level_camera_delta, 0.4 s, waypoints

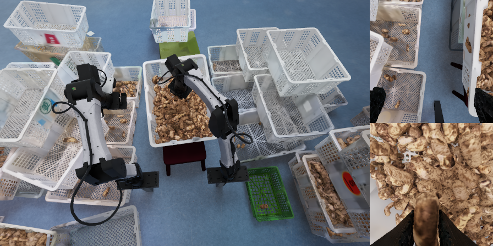R -49 709 544, -16 96 23, 81 26 -52, 25. L -318 607 423, -3 90 43, 100 1 5, 94. Camera 1214, -2 88 47, 100 2 0

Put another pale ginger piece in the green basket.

R642484438489515499475 L500500500
